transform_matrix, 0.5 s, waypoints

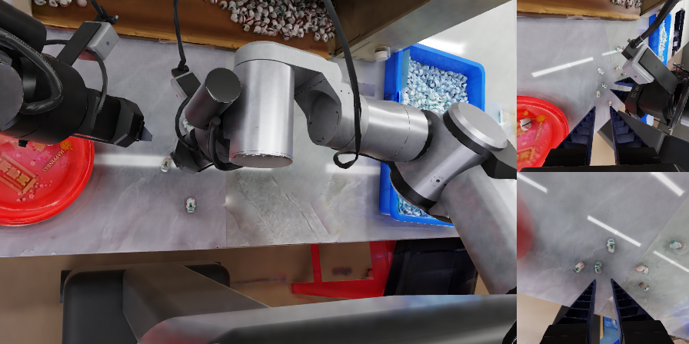R 252 11 42, -1 0 -100, 48 -88 0, 29. L 269 121 113, 3 -66 -75, -23 -73 64, 28. Camera 155 200 715, 10 -40 -91, -1 -92 40
right matrix: 0.877 0.480 -0.005 0.252 0.480 -0.877 -0.002 0.011 -0.006 -0.001 -1.000 0.042; gripper: 0.029
left matrix: 0.973 -0.227 0.028 0.269 -0.152 -0.732 -0.664 0.121 0.172 0.642 -0.747 0.113; gripper: 0.028

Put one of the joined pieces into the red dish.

right matrix: 0.890 0.456 -0.006 0.264 0.456 -0.890 -0.003 0.028 -0.006 0.000 -1.000 0.041; gripper: 0.028
left matrix: 0.985 -0.169 0.029 0.270 -0.099 -0.699 -0.708 0.133 0.140 0.695 -0.705 0.113
